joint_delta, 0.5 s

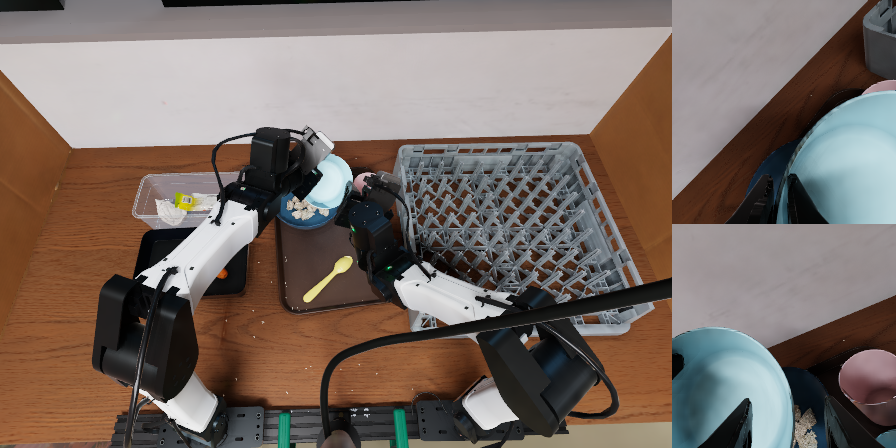R joints 37 93 48 30 29 35, 427 -48 228, 97 10 -23, -2 -88 -47, 33. L joints -21 101 78 -8 6 29, 491 46 246, 77 -39 -50, -60 -70 -39, 7. Camera -13 2 849, 50 -1 -87, -3 -100 -1

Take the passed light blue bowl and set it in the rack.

R494581535548499469499 L500500500500500500493
